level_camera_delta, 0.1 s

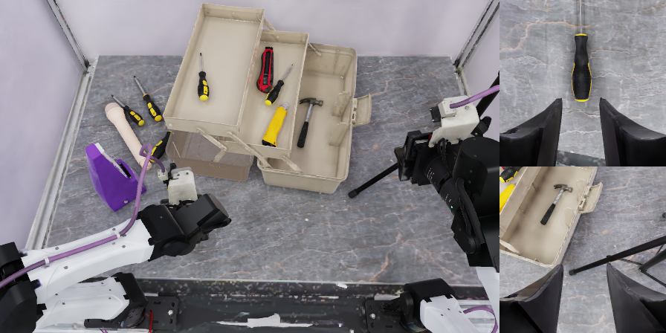R 281 656 411, -15 34 93, 99 0 16, 46. L -162 884 352, -11 76 64, 99 0 17, 35. Camera 962, -2 87 50, 100 3 0

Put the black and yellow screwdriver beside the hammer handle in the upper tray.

R500500500500500500499 L499518505499500500511
